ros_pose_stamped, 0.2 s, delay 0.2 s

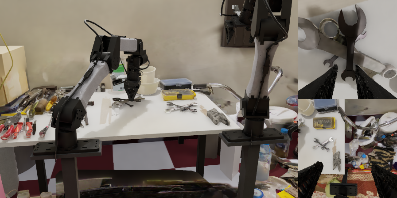R 272 -356 310, 44 2 -90, -2 -100 -3, 94. L 447 70 33, 4 7 -100, 97 -24 3, 37. Camera -845 166 456, 94 -13 -32, -14 -99 0
right_pose: {position: {x: 0.2721, y: -0.3561, z: 0.3104}, orientation: {x: -0.975, y: 0.013, z: -0.223, w: 0.014}}
right_gripper: {position: 0.0940}
left_pose: {position: {x: 0.4465, y: 0.0697, z: 0.0331}, orientation: {x: -0.786, y: -0.617, z: -0.037, w: 0.013}}
left_gripper: {position: 0.0366}

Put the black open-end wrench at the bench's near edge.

left_pose: {position: {x: 0.4522, y: 0.0739, z: 0.0272}, orientation: {x: -0.788, y: -0.614, z: -0.040, w: 0.010}}
left_gripper: {position: 0.0367}
